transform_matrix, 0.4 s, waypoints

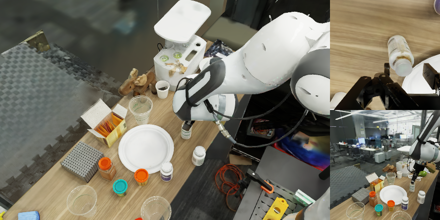R 501 -138 104, 20 4 -98, -18 98 1, 48. Camera 242 396 978, 34 -49 -80, -82 -57 0
matrix: -0.963 -0.175 0.203 0.501 -0.169 0.985 0.045 -0.138 -0.208 0.009 -0.978 0.104; gripper: 0.048

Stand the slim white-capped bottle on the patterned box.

matrix: -0.963 -0.176 0.203 0.507 -0.172 0.984 0.040 -0.139 -0.207 0.003 -0.978 0.090
